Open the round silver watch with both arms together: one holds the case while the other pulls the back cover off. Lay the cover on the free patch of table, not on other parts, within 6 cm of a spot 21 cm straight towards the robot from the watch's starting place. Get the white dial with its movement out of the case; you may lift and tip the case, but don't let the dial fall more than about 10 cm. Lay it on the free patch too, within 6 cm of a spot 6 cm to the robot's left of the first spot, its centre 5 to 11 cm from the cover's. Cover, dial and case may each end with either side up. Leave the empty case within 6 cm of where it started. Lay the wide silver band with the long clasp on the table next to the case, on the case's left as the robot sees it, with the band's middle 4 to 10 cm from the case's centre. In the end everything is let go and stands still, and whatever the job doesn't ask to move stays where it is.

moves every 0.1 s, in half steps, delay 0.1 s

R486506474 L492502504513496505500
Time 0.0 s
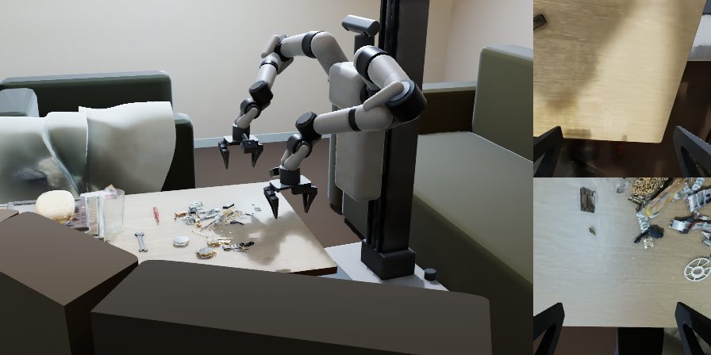C520 R478678745495600501406496467089e512593812 L516683657504600501593496536089e583593625

R470512449 L483502505523494513500
R464514429 L485504499523492513500
R469516427499500497500 L492508499520492509500
R471516432 L487504500518492509500e507482505
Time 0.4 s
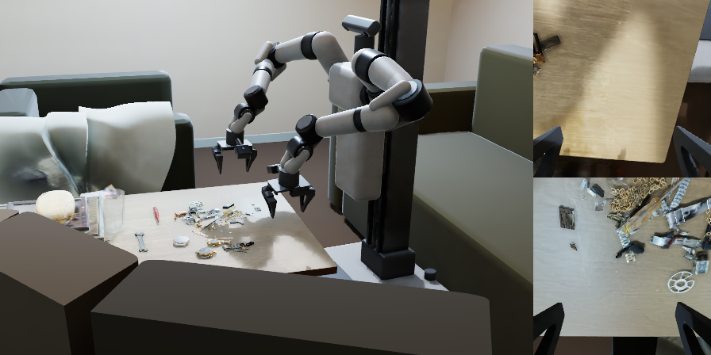C520 R471681735495600501406496467089e505598805 L513683659496598518592497538089e586592624

R470514431499500497495e460524441 L485504501516492508500e502484505
R470514431499500497495e465522438 L475498499515494512500
R466510430 L469494508518496515500
R471512428 L475502504517494512494
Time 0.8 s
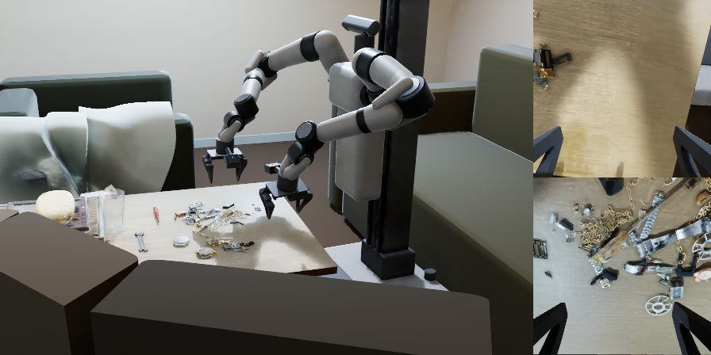C520 R465685722497600501405498467084e498604794 L509683661488594531591498541089e587591625

R467510428 L480510501516492510494
R468512429 L476506506517494511500
R471512428498498499495 L475506506517494511500
R470512425499498497495 L475506506517492511500
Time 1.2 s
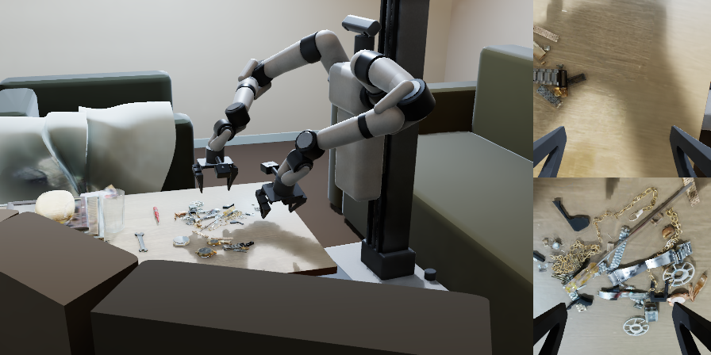C520 R457688710496600501405497468082e494609781 L505685662481588543589498545083e587593624

R472512426 L474506508517492511500
R472512426 L476506508519494513500
R472512426 L475506510519494513500
R474514427 L479506511517494511500
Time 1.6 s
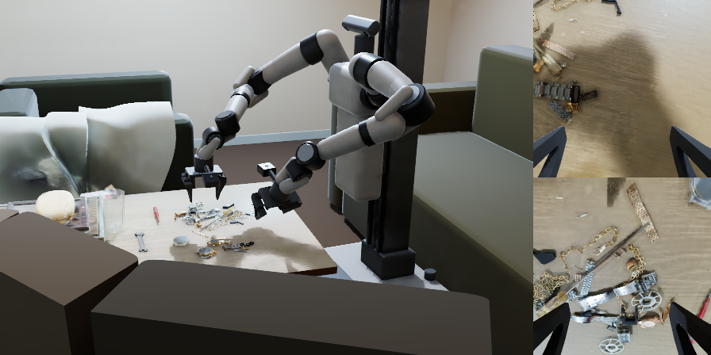C520 R449690697497600502405497468079e492613767 L500686663472580553588498548083e587597623

R477516428497498497500 L478502509517494511495
R478518426 L478502509519494513495
R475518427 L480504508519492513500
R492512452 L489504507510494508500
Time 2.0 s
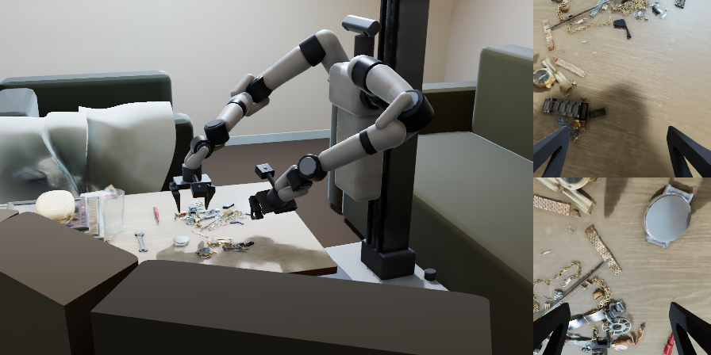C520 R442694685497600501405497468079e493616752 L497686665464570562586499552079e587600623

R499516457499498496494 L490502505508496507500
R491522461499500496494 L485498505511496510500
R490524462 L488502504514494509500
R500518460 L492504505511496506500
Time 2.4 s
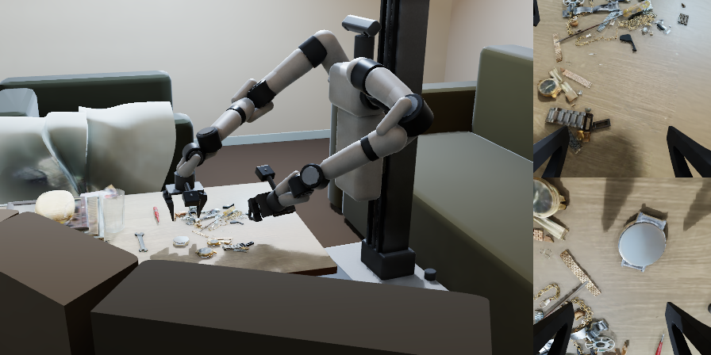C520 R439697679498600502405499469073e495617741 L495686665459563566584499554079e587602623

R500512466 L490502505507496505500
R501514475 L490498505508496507500
R502516482 L492498505510496508500
R503516486 L493502502508496507500
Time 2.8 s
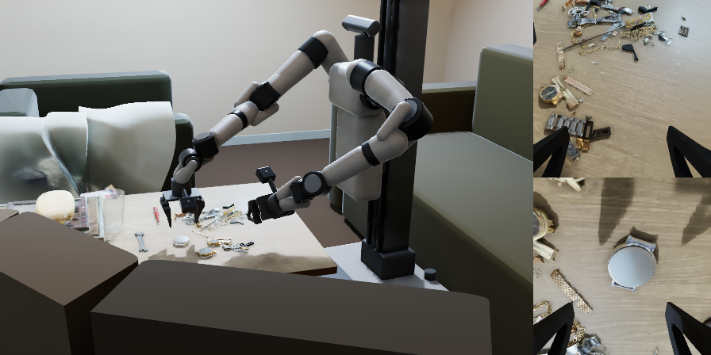C520 R438700675500600502405500468073e498616732 L494686666455557569584499555079e587605623

R501512485 L493502502506496506500
R500510487 L490500503507496505500
R503510486 L493498502505496504500
R503512486 L493498502505498504500
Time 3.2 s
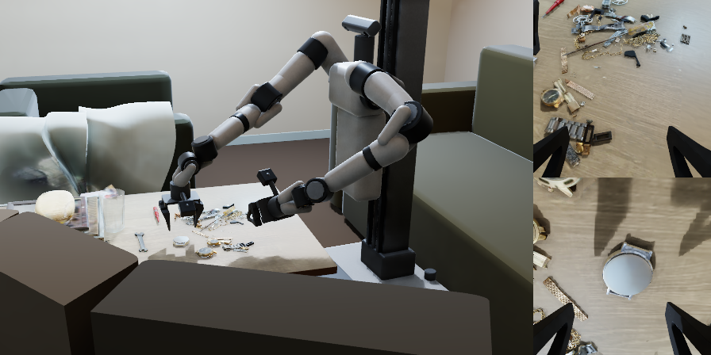C520 R437701673499600501405499468073e500617728 L494687666453553570583499556079e587606623

R504514489 L493498502505498504500
R509512493 L493500502
R511508493 L496500505
R507500492 L495498502
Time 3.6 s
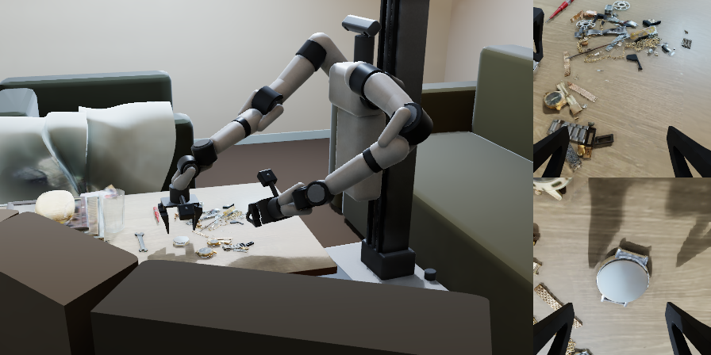C520 R437703673498600502405499468073e500619727 L493687666451551571582499557079e587607623

R505498491 L497500503
R505498491 L495498502
R505498491
R505500493
R503500497
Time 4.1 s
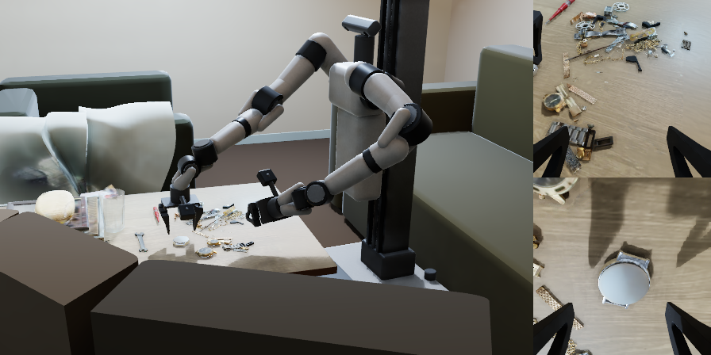C520 R437703672499600501405499468073e501619727 L493686666451551571582499557079e587608623

hold
hold
hold
hold
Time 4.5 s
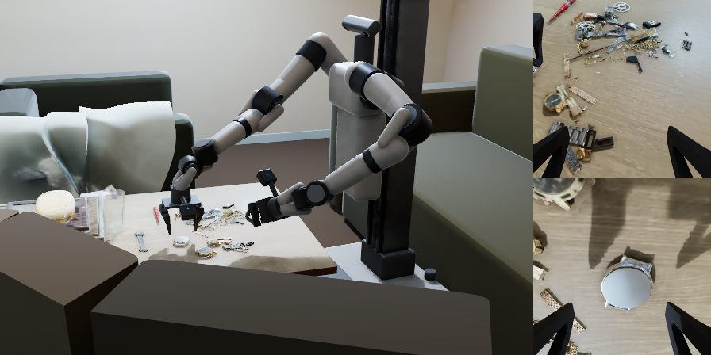C520 R438703672499600501405500468073e501620727 L493686666451550571582500557079e587608623

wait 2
R499508497499496497500
R499514496499492497500
R505518498501494498500
R511518493501494498500
R505510491498494499500
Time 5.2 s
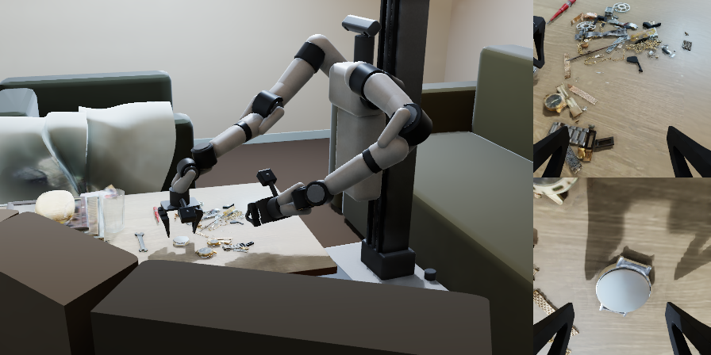C520 R437706672499600501407499464073e501623727 L493686666451550571582500557079e587608623

R505510493499494497500
R503510497
R505512498501494498500
R508512495500490500500
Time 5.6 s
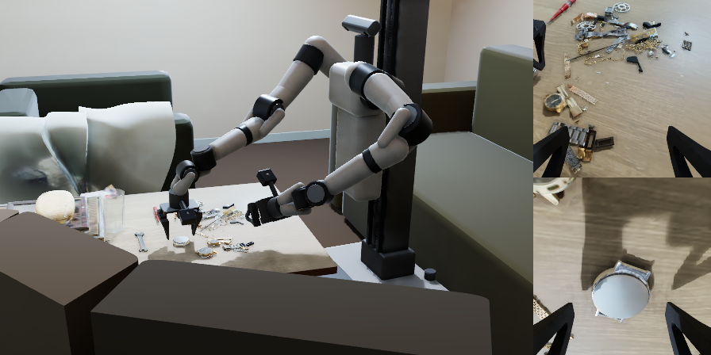C520 R437708671499600501408500460073e502625727 L493686666451550571582500557079e587608623

R506506496498494499500
hold
R494500506
R494500504
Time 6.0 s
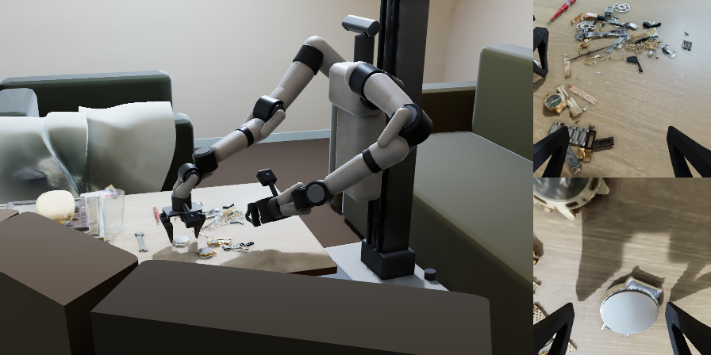C520 R439709671501600500409501458073e502626727 L493686666451550571582500557079e587608623

R496498501
R496498501
hold
R498492499
R497486501
R497490501
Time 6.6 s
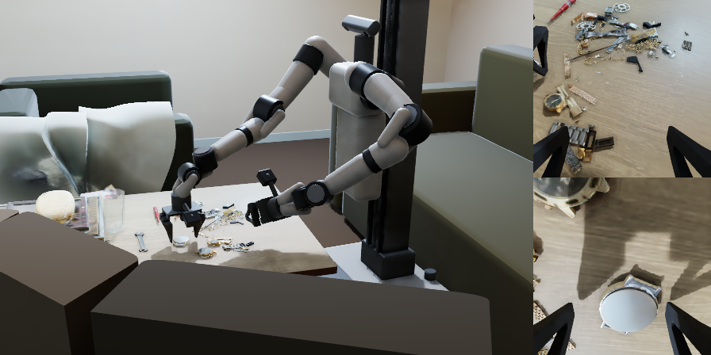C520 R439707670501600500410501456073e502625728 L493686666451550571582500557079e587608623

R494498504
R499508504
R502512501
R508512496
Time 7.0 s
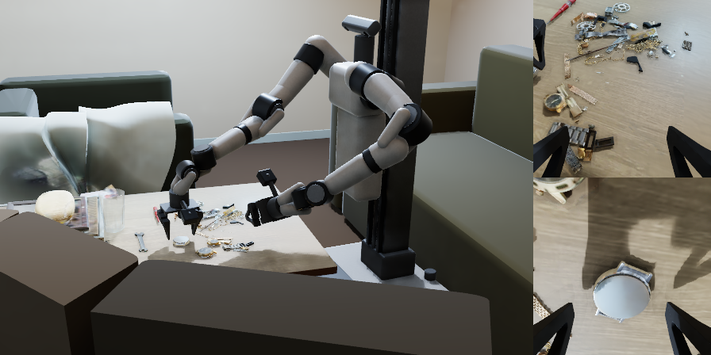C520 R436707672499600501409499458073e501625728 L493686666451550571582500557079e587608623

R511508493
R508502495
R506502496
R503502497
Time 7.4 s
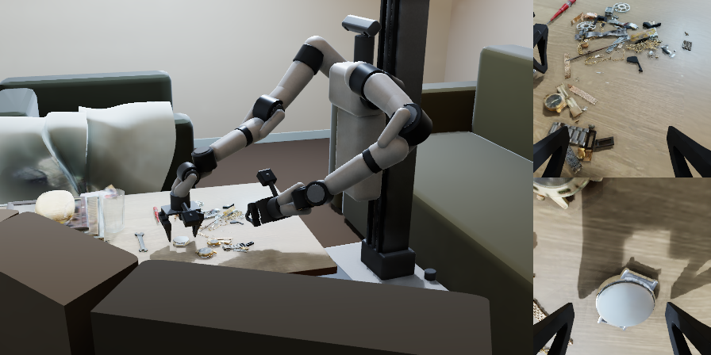C520 R438708671500600500409500458073e502626728 L493686666451550571582500557079e587608623

hold
R506502496
R503500497
R503500499
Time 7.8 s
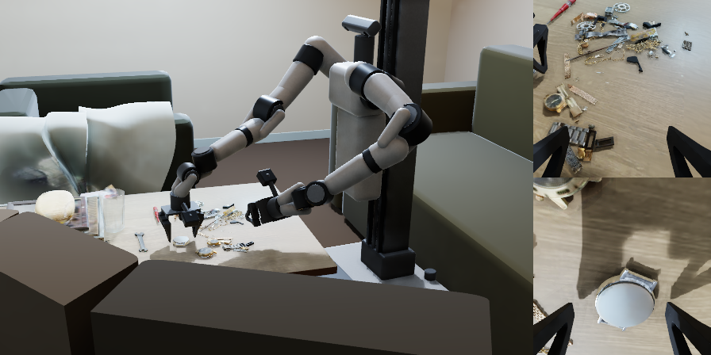C520 R437708671500600500409500458073e502626727 L493686666451550571582500557079e587608623

hold
R502502501
R500502500
hold
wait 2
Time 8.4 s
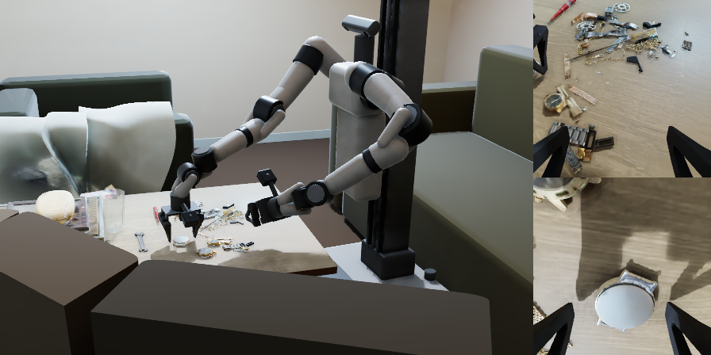C520 R438708671500600500409500458073e502626727 L493686666451550571582500557079e587608623

hold
hold
hold
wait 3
R499502502500500500474
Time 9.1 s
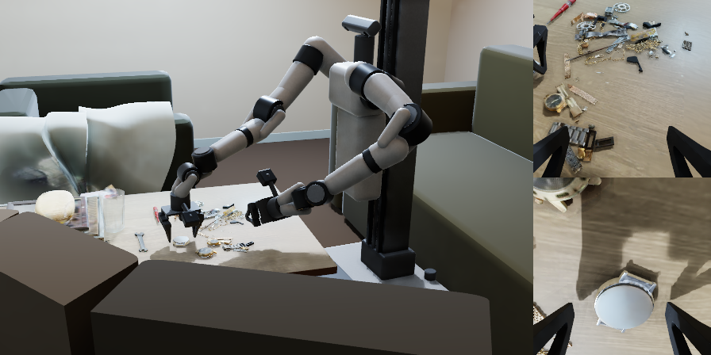C520 R437708671499600500409499458073e502626727 L493686666451550571582500557079e587608623

R500502500500500500474
R500500500500500500486
hold
hold
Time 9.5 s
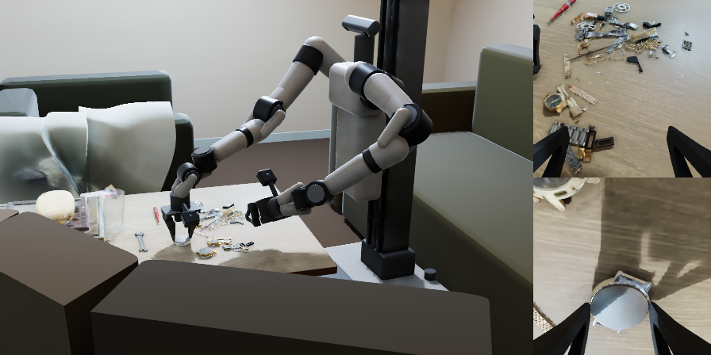C520 R437708671499600500409499458047e502626727 L493686666451550571582500557079e587608623

hold
R499502502
R499504502
hold
hold
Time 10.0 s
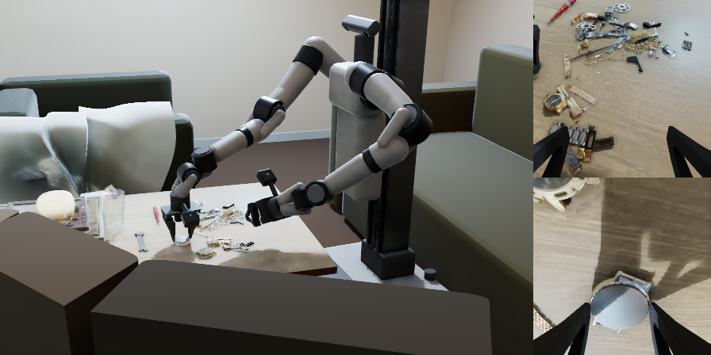C520 R437708671499600500409499458047e502627727 L493686666451550571582500557079e587608623

R502502501501500498485
R502502501501500498485
R504504499501500498488
R504502499501500498488
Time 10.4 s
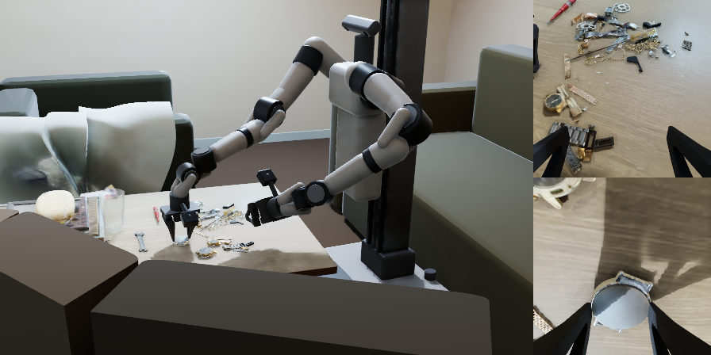C520 R437708671499600500409499458045e502627727 L493686666451550571582500557079e587608623

R504502499501500498488
R504502501
hold
hold
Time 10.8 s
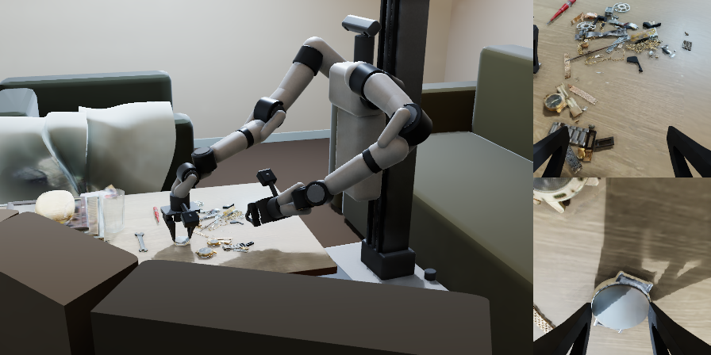C520 R437708670499600500409500458045e502627727 L493686666451550571582500557079e587608623

hold
hold
R499502502500500500515
R499502502500500500515
R500500500500500500512
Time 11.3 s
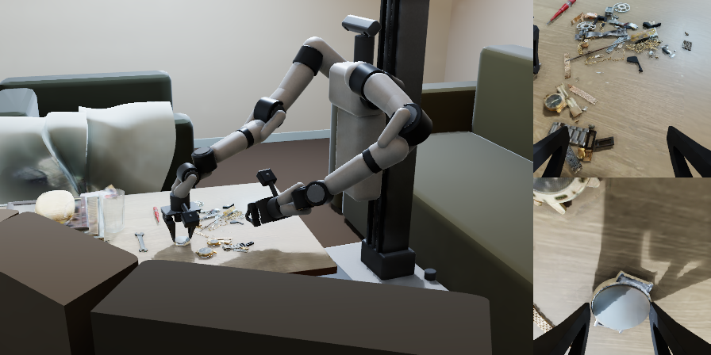C520 R437708670500600500409500458056e502627727 L493686666451550571582500557079e587608623

hold
hold
hold
hold
R500492500
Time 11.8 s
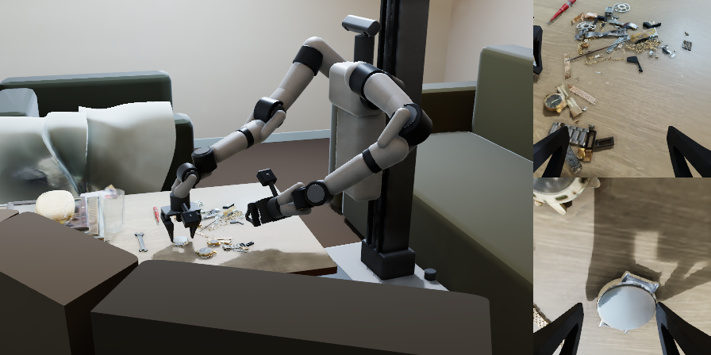C520 R437708670500600500409500458058e502627727 L493686666451550571582500557079e587608623

R500482500
R494486506
R481490510
R487500508
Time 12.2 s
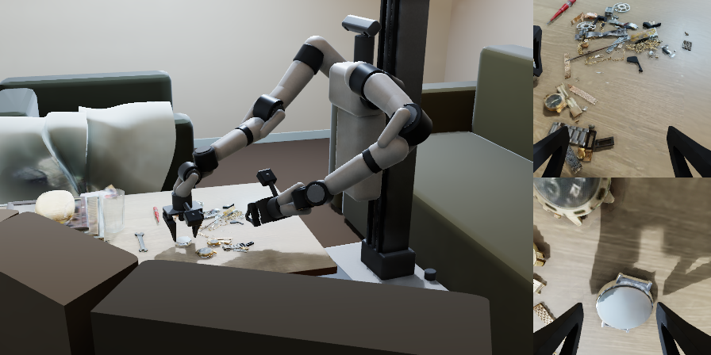C520 R438707670501600500410501457058e502626728 L493686666451550571582500557079e587608623

R493504502
R499506497
R502504494
R500498494
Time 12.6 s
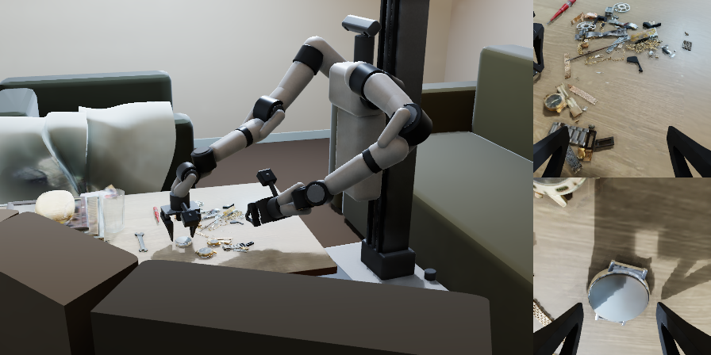C520 R438708671500600500409501458058e502626727 L493686666451550571582500557079e587608623

R497496497
R497496497
R497496497
R497496497
R497496497
R499498497
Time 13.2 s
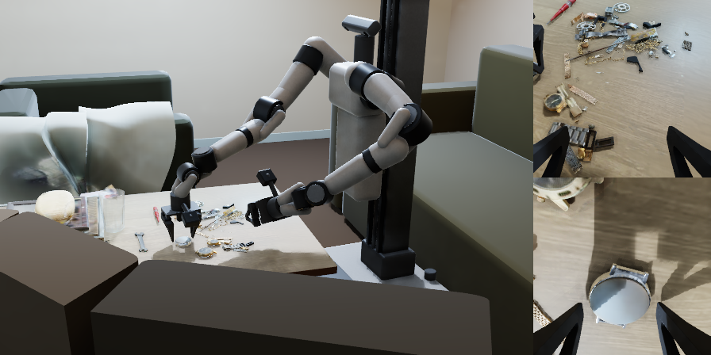C520 R438708671500600500409500458058e502626727 L493686666451550571582500557079e587608623

hold
hold
R501492496
R503486492
R497488497
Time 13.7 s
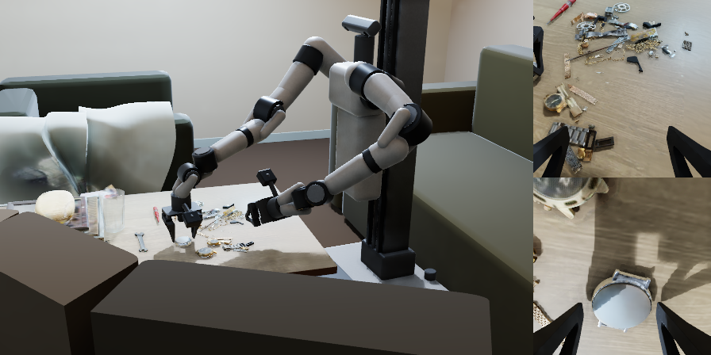C520 R439708669500600500410500456058e502626727 L493686666451550571582500557079e587608623

R495494502
R499504504
R499510504
R504510501
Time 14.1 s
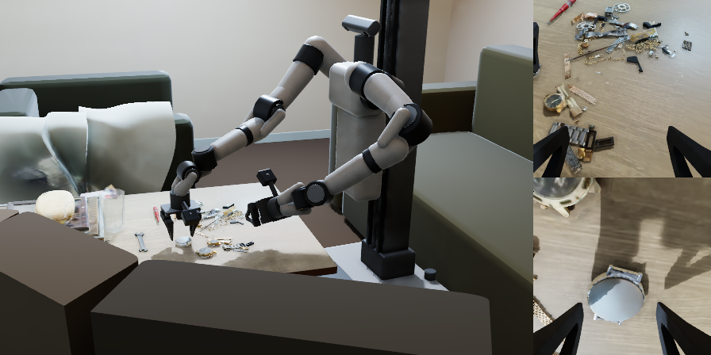C520 R437707671499600500409499458058e502626727 L493686666451550571582500557079e587608623

R510506495
R504500495
hold
hold
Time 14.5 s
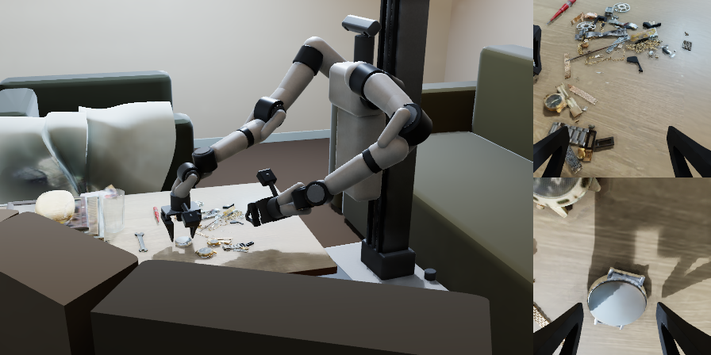C520 R437708670499600500409499458058e502627726 L493686666451550571582500557079e587608623

R504502499
hold
hold
hold
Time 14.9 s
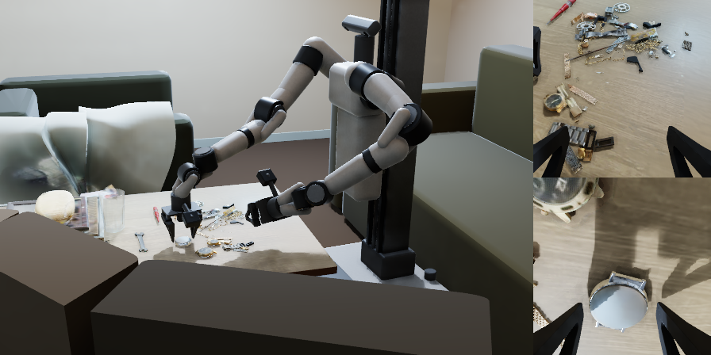C520 R438708669500600500410500457058e503627726 L493686666451550571582500557079e587608623

hold
R499500502500500500488
R500500500500500500488
R499500502502500501494
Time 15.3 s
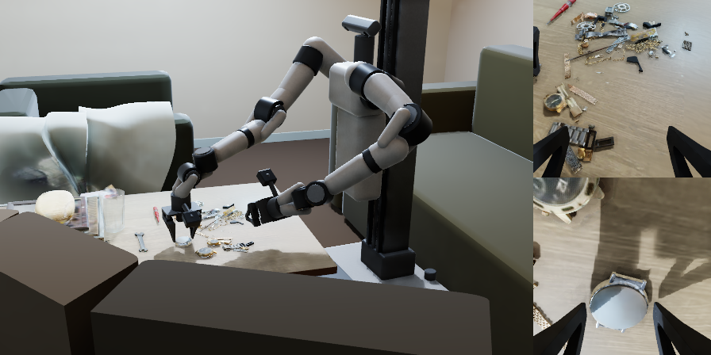C520 R438708669500600500410500457046e503627726 L493686666451550571582500557079e587608623

hold
hold
hold
R501502498
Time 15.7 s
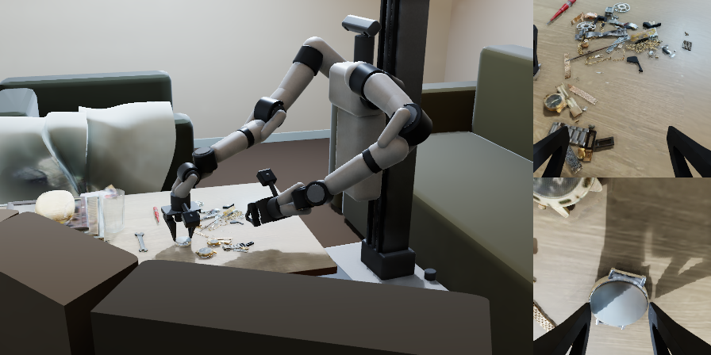C520 R438708670500600501410500457046e503627726 L493686666451550571582500557079e587608623

hold
R503502497
hold
R501500498500500500487
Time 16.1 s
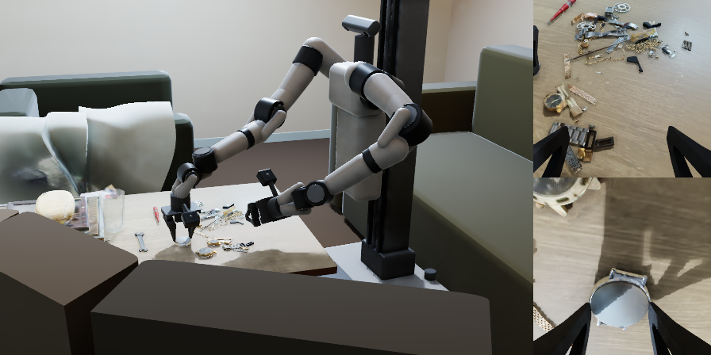C520 R438708670500600501409500458046e503627726 L493686666451550571582500557079e587608623

R500500500500500500487
R500500500500500500490
R497500501500500500490
R497500501500500500490
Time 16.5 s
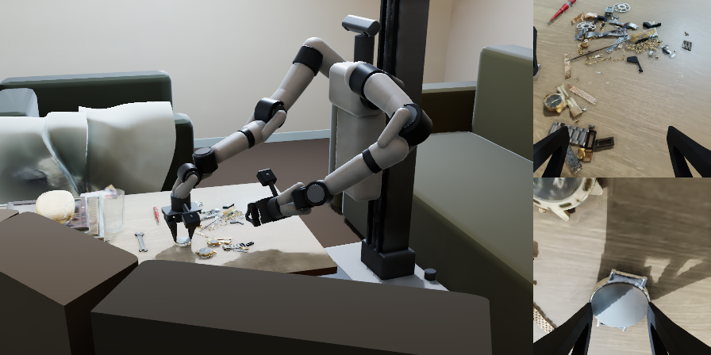C520 R438708670500600501409500457043e503627726 L493686666451550571582500557079e587608623

hold
hold
hold
hold
hold
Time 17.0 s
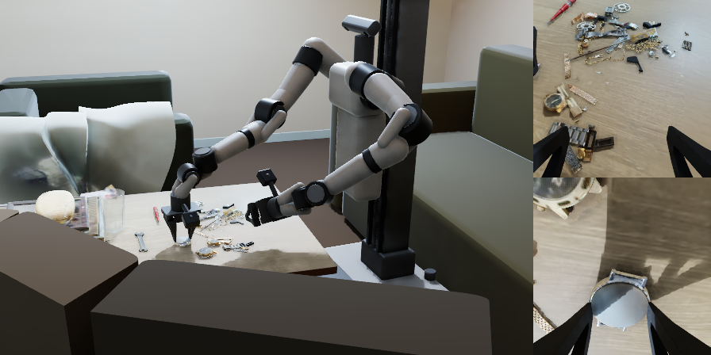C520 R438708670500600501409500458043e503627727 L493686666451550571582500557079e587608623

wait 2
R501492503494500498490 L499500502507500505500
R504482501491500497490 L497502503514500509500
R494470517485500495490 L496506505516498510500
R484460526477502494490 L498506510516500510500
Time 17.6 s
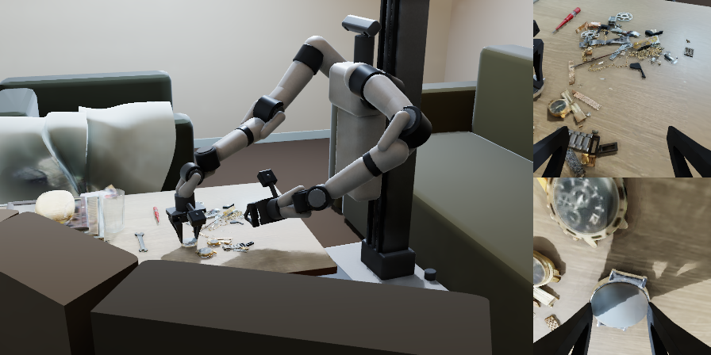C520 R442705666506600492411502454043e500628733 L492686666448543573582501558079e586611623

R501462532476500491490 L498502512516500510500
R512464536476500489490 L496504511516500510500
R536476541478498485490 L495504513518502509500
R546482544478498484490 L493506512518502509500
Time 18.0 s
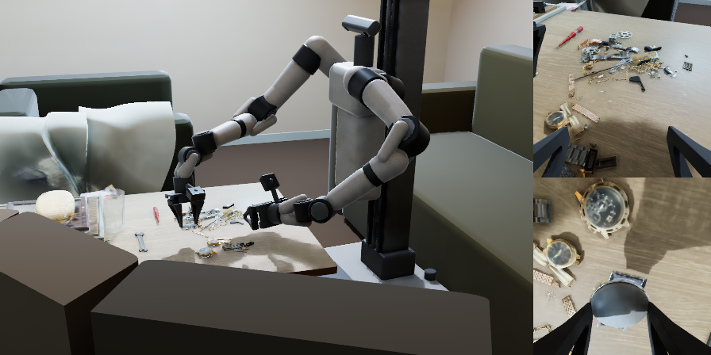C520 R445694669513595472412498452043e497633752 L491687669445531578582501558079e586617624

R554488545478498484490 L493506514516500510500
R556492544476498483490 L494506517516500510500
R556494544476498483490e517522587 L494506517516500510500
R553492543476498483490e521518582 L490506516516500510500
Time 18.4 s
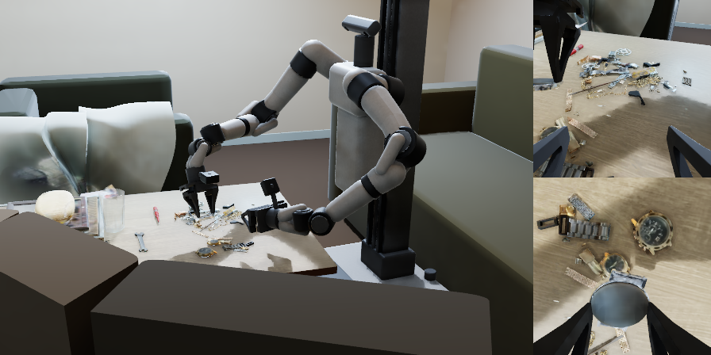C520 R459690676526586457414500449043e499640770 L489687671443519580582501558079e584625625

R550492537475498487490 L489506519517500511500
R554492532476498485490 L489506519517500511500
R534502523486500491490 L495504515511502506500
R527504518488500491490 L495504513509502505500
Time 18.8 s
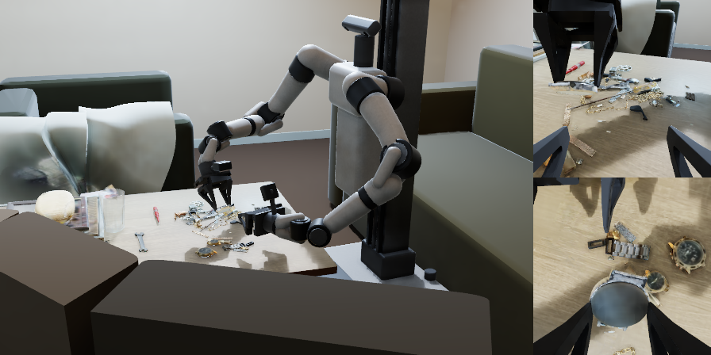C520 R469689682536576446416501446043e504644783 L487689674442507581582500558079e583633628

R531498513483500489490 L492502510510500508500
R530496511482500491490 L492504510511500506500
R525508513486500491490 L493506519506500500493
R520502509486500491490 L489500519502500501493
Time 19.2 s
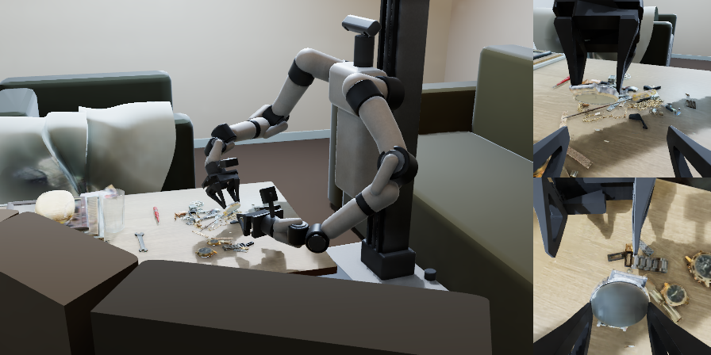C520 R476688683542567438417500444043e508648788 L486689676443500582582500557076e582637630

R515498505486500491490 L489500519
R513500505490500492490 L491500520
R507504505495502496490 L493500512
R505502504493500495490 L494498511
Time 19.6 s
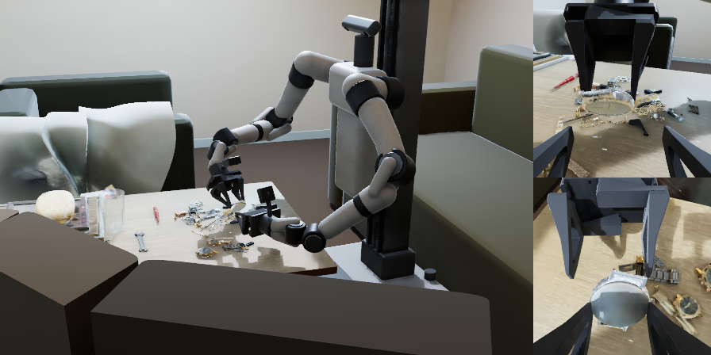C520 R479687684546560435418501443043e511650790 L484689679442500582582500558072e581639631

R504498501491500495490 L494500511
R505502504492500493490 L493500512
R507506505492500493490 L495500513
R507504505490500492490 L496500511
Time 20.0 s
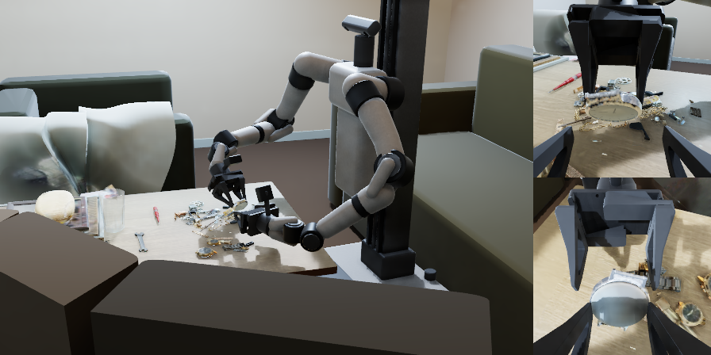C520 R480686684548554431418499443043e512651790 L482689680442500581581500558072e580639631

R505504504492500493490 L496500511
R501506504 L498500510
R501504504 L500500506
L502502505
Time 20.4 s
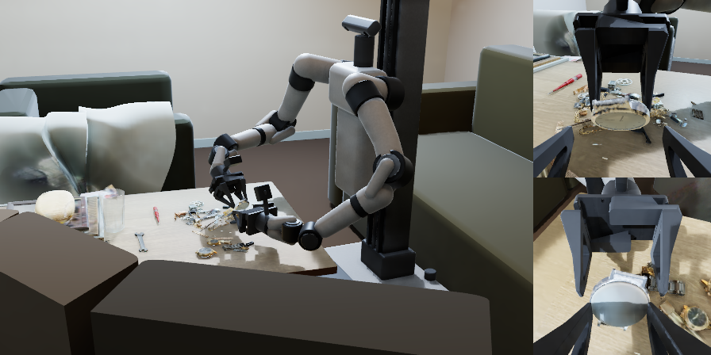C520 R481687684549551429418499442043e514653791 L482689681442500581581500558072e580640632

L502502505
L502502505
hold
hold
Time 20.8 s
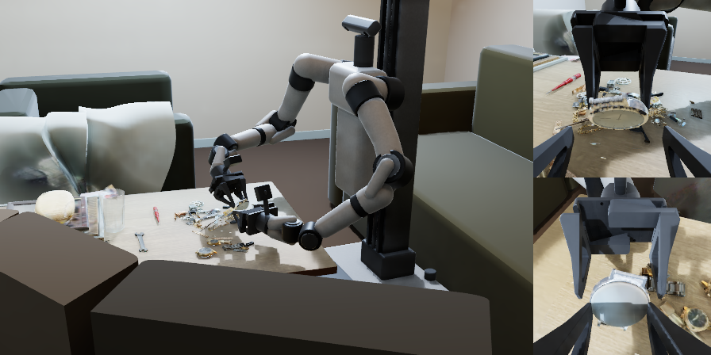C520 R481687684549550429418499442043e514653791 L482689682442500582582500558072e580640632

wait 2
L496494505500500500488
L494488506500500500488
L496488505500500500494
L498496499
L501502496
